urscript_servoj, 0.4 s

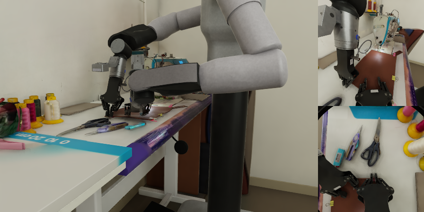R joints 77 -4 -109 -61 58 40 28, 399 182 16, 0 37 -93, 100 2 0, 7. L joints 29 22 -6 -108 2 5 -58, 312 133 19, 44 -75 -49, -86 -50 -1, 44. Camera -122 987 224, 37 -91 -19, -93 -37 0
servoj([1.3415, -0.0623, -1.8968, -1.0713, 1.0179, 0.6977, 0.4925]) # right
rq_move(229) # right
servoj([0.5066, 0.3839, -0.1025, -1.8867, 0.0392, 0.0822, -1.0151]) # left
rq_move(96) # left

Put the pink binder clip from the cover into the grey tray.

servoj([1.3344, -0.1126, -1.8933, -1.0171, 1.0182, 0.7025, 0.5021]) # right
rq_move(255) # right
servoj([0.5082, 0.3880, -0.1015, -1.8834, 0.0433, 0.0945, -1.0158]) # left
